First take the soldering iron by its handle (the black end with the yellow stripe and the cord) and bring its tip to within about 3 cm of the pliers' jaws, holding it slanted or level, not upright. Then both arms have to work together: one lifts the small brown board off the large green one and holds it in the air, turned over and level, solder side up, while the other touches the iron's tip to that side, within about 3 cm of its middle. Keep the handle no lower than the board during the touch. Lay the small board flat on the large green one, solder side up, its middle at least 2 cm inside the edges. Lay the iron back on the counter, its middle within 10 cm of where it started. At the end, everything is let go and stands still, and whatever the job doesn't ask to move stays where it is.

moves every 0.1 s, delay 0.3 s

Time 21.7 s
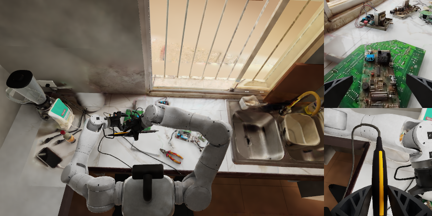C561 R448751349428568487482500598021e561682323 L445806397573557537545500411088e384765295

L505507503
L504505503501499500496
L504505503
L504507501
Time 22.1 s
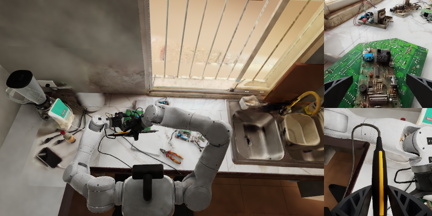C561 R448751349428568487482500598021e561682323 L447809398573557536545499411088e385766296

L503506501
L502505501
L503505502
L503504502
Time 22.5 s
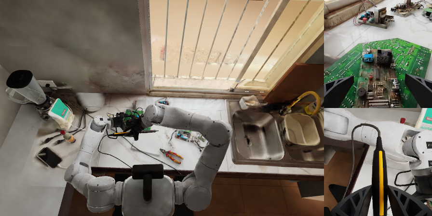C561 R448751349428568487482500598021e561682323 L449811399573557537545500411085e387767296

L503504502
L502503502
L501502502
L501502502500500501493
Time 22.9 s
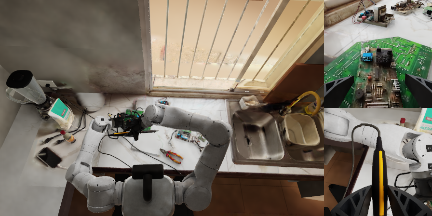C561 R448751349428568487482500598021e561682323 L450812399573557537545500411085e388768297

L501502502500500501493
L502502501
L501502501
L501503501
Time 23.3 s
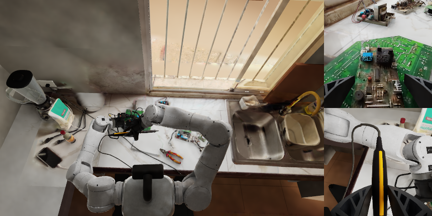C561 R448751349428568487482500598021e561682323 L451813400573558537545500411081e388768297

L501503502
L501502502
L501502502
L500502501
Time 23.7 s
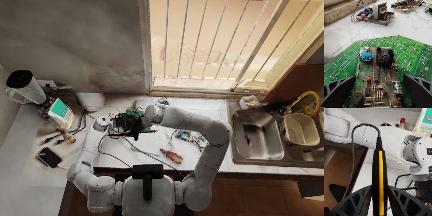C561 R448751349428568487482500598021e561682323 L452814400573558537545500411079e389769298

L500502501
L500502501
L500503501
L500503501
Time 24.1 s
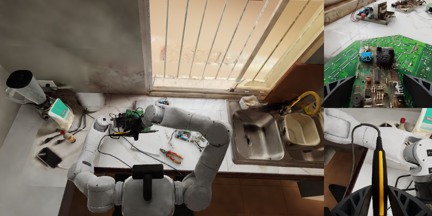C561 R448751349428568487482500598021e561682323 L452815400573558537545500411079e389769298

L499502501501500500460
L499502500500500500460
L499502500500499500460
L499502500500499500460
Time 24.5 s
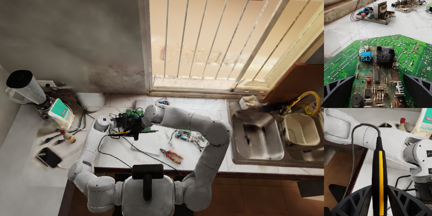C561 R448751349428568487482500598021e561682323 L452815400573557537545500411072e390769298

L499502499500500500460
L499502499
L499502499
L499502499
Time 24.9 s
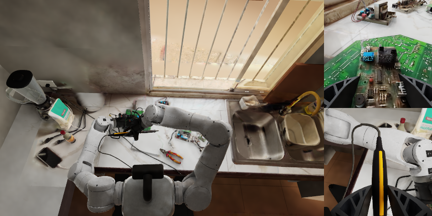C561 R448751349428568487482500598021e561682323 L452815401573557538545500411065e390769298

L499502499
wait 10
L500499500
R500499501 L500497500
R499498501 L500493500
R498498502 L500490500
R497497502 L500487501
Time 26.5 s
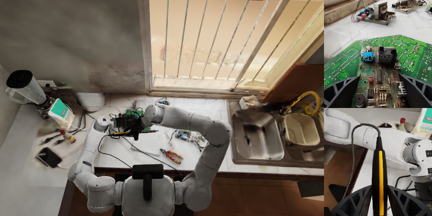C561 R448751349428568487482500598021e561681323 L452815401573557537545500411065e390769298

R497496502 L501484502
R497495503 L502484502505500501490
R497495504 L503485502509500502490
R496494504 L503485499514500503490
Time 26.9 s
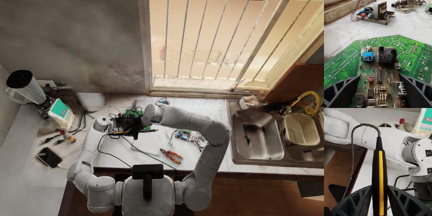C561 R448750350428568487482500598021e560681323 L452814400573558537545499411065e389769297

R495493504 L503484498517501503490
R494493505 L503483496518501504490
R494493505 L503483497519500505490
R495493504 L504483496519501504490
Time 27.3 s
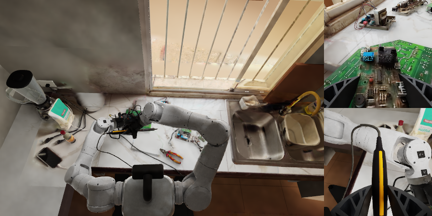C561 R446748351428568487482500598021e559681324 L452809400570556545545514412065e386769293

R495493504 L504484495518501504490
R495492505 L503484496518500504490
R495492505 L504483495518500504490
R494493505 L504483495518501504490
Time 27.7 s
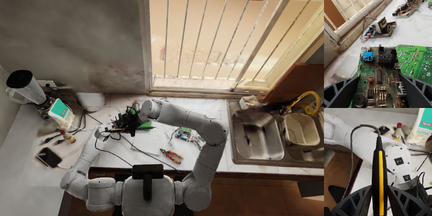C561 R444746353428568487482500598021e557680324 L453804399566548558543540419065e383768285

R494493505 L504483496519501504490
R495493505 L503483496519500504490
R495493505 L504483495518500504490
R495493505500500499490 L504483495518501504490
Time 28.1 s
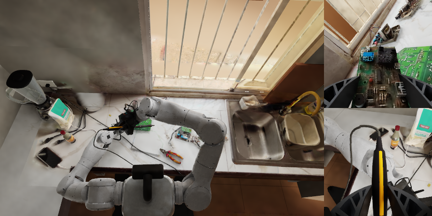C561 R442743355428568487482500598021e554680324 L454799397563536569538563432065e381768279

R494493505 L505483496518501504490
R494493505 L504484496518500504490
R494494505 L505483495518501504490
R494494505 L505483495518501504490
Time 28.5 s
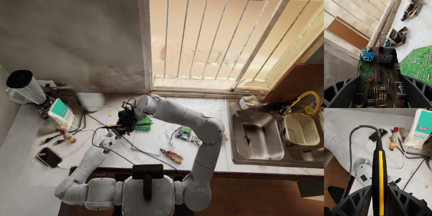C561 R440741356428569487482500598021e552679325 L455793396560522577533581451065e380768274

R493495505 L505482496518501504490
R493496505 L505483496518501504490
R493496505 L504484496518500504490
R493496506 L504484496518500504490
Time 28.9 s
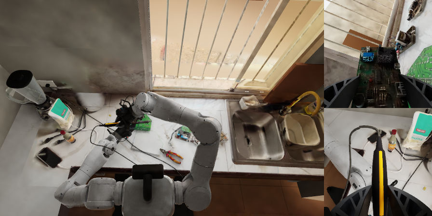C561 R438738358429569487482500598021e549679325 L456788394559507580525593474065e380768272

R493496506 L504483496518500503490
R493497505 L503483497518500503490
R493497505 L504483497518501504490
R492497506500499500490 L503482498519501504490
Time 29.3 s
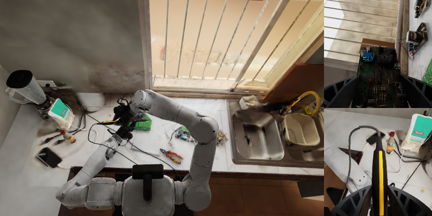C561 R435736360429569487482500598021e545679326 L457782392559491580516599499065e381770271

R492496506 L503481498519500504490
R493496506 L503482498518500504490
R493497506 L503481498519500503490
R493497506 L503481498519500503490
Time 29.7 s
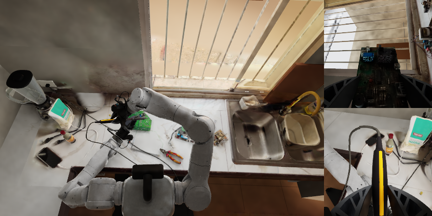C561 R432735362429569487482500598021e542680327 L459777390561476575509597524065e383772272

R493497505 L504482498518500504490
R493497506 L503481498519500504490
R493497506 L502480498519500504490
R492497506 L503481498519500504490
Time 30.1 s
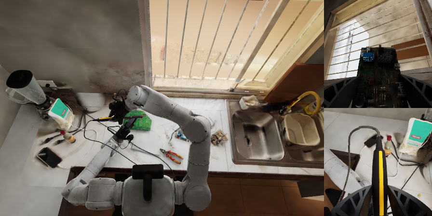C561 R429734364429569487482500598021e538681327 L460772389564462567501588548065e386774275

R492497506 L503481498519501504490
R493497506 L503481498518501504490
R493497506 L502480498519500504490
R493497506 L502480497519500504490
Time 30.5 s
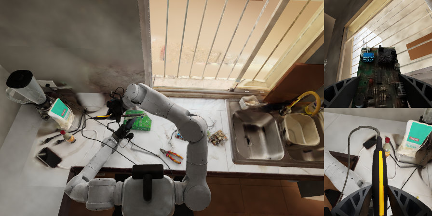C561 R426732367429569487481500598021e534682328 L461767387568452556495572569065e388775280

R493497505 L503481498519500504490
R494497506 L503481498518500503490
R494498505 L503482498517501503490
R496499504 L502486499512501502490
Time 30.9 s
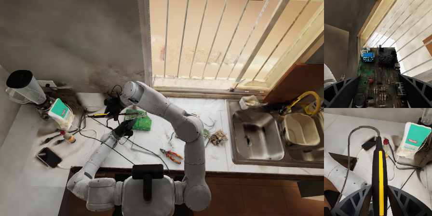C561 R423731369429569486481500598021e530683328 L462762385572445542490552585065e390775285

R497499503500500499490 L501486500511500502490
R498499504 L502486498512500502490
R497499504 L501486498512500502490
R498500503 L501489499508500501490
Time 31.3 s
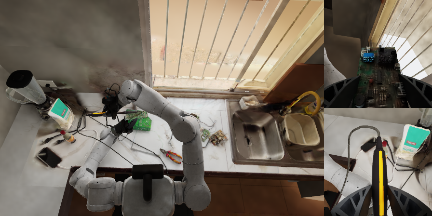C561 R421730370429569486481500598021e527684329 L463758384576442531488533593065e392775290

R499500502 L501489500507500501490
R499500502 L501489498509501501490
R499500502 L501488499509501501490
R499501501 L501489500508500501490
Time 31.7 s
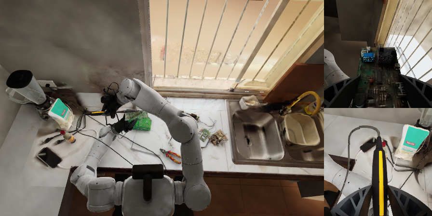C561 R420729371429569486481500598021e525684329 L464755383578442524486521597065e393774293

R499501501 L501489499507500501490
R499500502 L501490499506500501490
L501490499504500500490
L500491499503501500490
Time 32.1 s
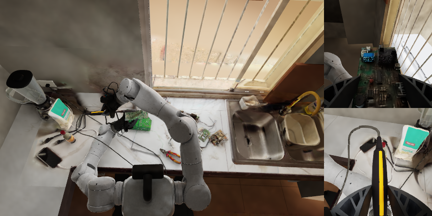C561 R419729371429569486481500598021e524685329 L464753382580442517486510599065e393774296

L500491499504501500490
L500491500504500500490
R500500501 L501491500503500500490
L501491499
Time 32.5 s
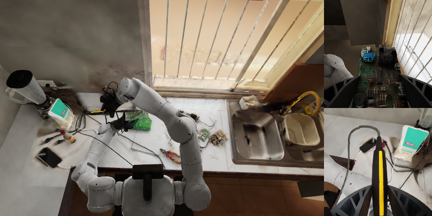C561 R419729372429569487481500598021e523685329 L465752381581443514486506599065e393773297

L500491499503500499490
R499500501 L500492499503500500490
L500492500e497495504
L500491500
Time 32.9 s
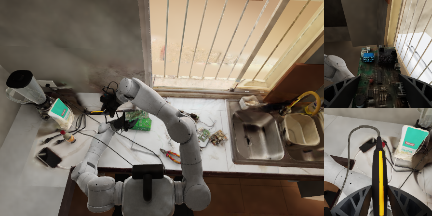C561 R419729372429569487481500598021e523685329 L465751381581443513486503599065e393773298

L500491499
L500491499
L500492499
L500493500
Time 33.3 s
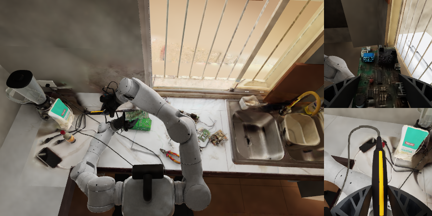C561 R419729372429569487481500598021e523685329 L465750381582444512486501599065e392772298

L499494500
L499494500
L499494500
L499494500
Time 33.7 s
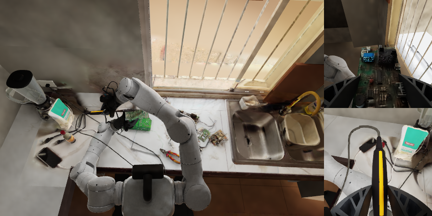C561 R419729372429569487481500598021e523685329 L465749381582444512486501599065e392771298

L499496501
L500497501
hold
hold
hold
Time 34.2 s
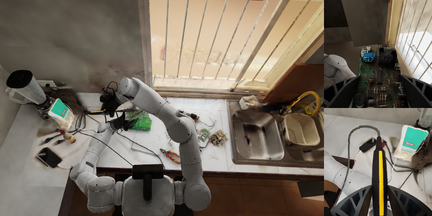C561 R419729372429569487481500598021e523685329 L465748381581443512486501599065e392771298

R499500500499500505490
R499499500498500509490
R501499500498500511490
R501498500498500512490
R501499499498500510490
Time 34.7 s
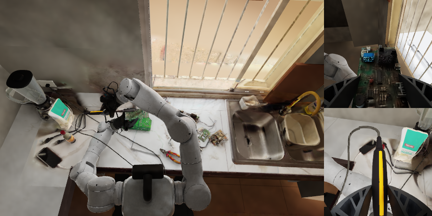C561 R418729372426566486481500598021e524686329 L465748381581443512486500599065e392771298

R501498500498501509490
R500497500499500507490
R501499500499500505490
R501499500499500504490
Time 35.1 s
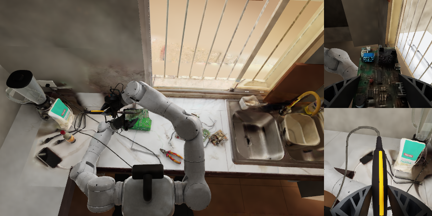C561 R418729372417554484481500598021e531689332 L465748381581443512486500599065e392771298

R501499500499500504490
hold
hold
hold
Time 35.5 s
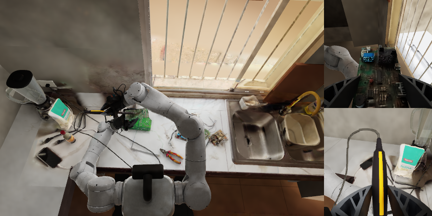C561 R418729372414548483481500598021e534691333 L465748381581443512486501599065e392771298

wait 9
R500500496e502498499
R501501486501498498490e502491495
R503504473502496494490e502481489
R508508463503495490490e502472483
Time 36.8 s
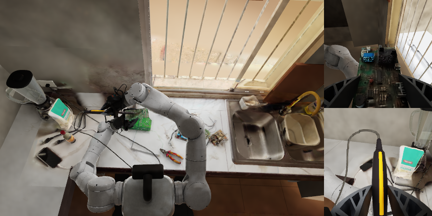C561 R418729372413547484481500598021e535690333 L465748381581443512486501599065e392771298

R515514456504494486490e503465477
R523520452504495484490e504461470
R533526451504497482490e504459464
R543531453503499481490e505460459
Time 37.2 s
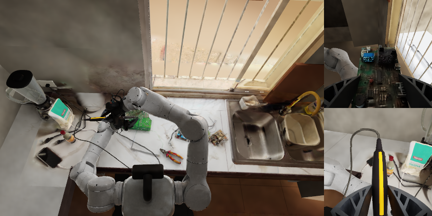C561 R421731360419555480476499597021e537682328 L465748381581443512486501599065e392771298

R551532457502501481490e505463455
R557532462501504481490e504467452
R559530466501506482490e504472451
R558527470501507484490e504478453
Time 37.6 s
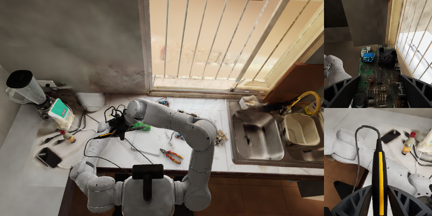C561 R435741341435574481472500596021e539667314 L465748381581443512486501599065e392771298

R554523474500507487490e504483457
R546519479500507490490e503488464
R534514484500506492490e503492472
R521508490500504495490e502496483
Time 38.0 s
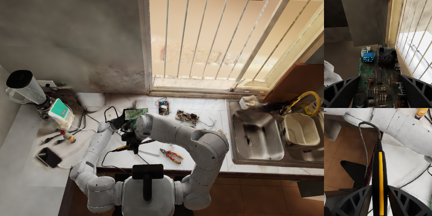C561 R458752328453587487480504598021e542656296 L465748381581443512486501599065e392771298

R509503497e501498492
R503500501
R501500501
hold
